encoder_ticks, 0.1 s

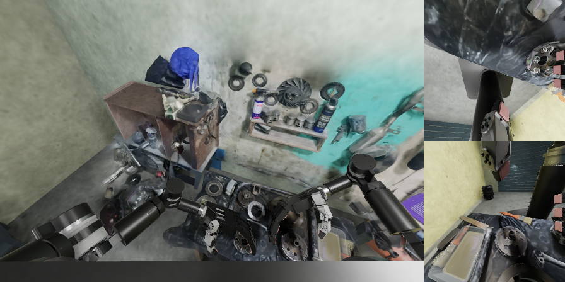R joints 136 -58 -121 -57 -69 -102 147, 317 -380 205, -86 47 21, -3 35 -93, 117, tips -38 84 168, 68 210 227, 67 238 202, 64 257 170. L joints 40 103 143 31 73 61 64, 305 -41 80, -94 -32 -10, -27 55 79, 122, tips -35 -91 164, 69 -223 214, 65 -250 189, 64 -265 153. Torso joints 27. Base. Camera 108 -2 929, 71 0 -71, 0 -100 0
3600,1392,673,1396,1264,889,3717,117,-38,84,168,68,210,227,67,238,202,64,257,170,2500,3225,3671,2403,2880,2739,2780,122,-35,-91,164,69,-223,214,65,-250,189,64,-265,153,27,0,0,2048

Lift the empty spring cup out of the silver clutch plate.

3600,1392,673,1396,1264,889,3717,117,-37,85,167,68,210,227,66,238,202,64,257,170,2502,3226,3671,2406,2882,2736,2778,122,-34,-91,164,69,-223,214,65,-250,189,64,-265,153,27,0,0,2048
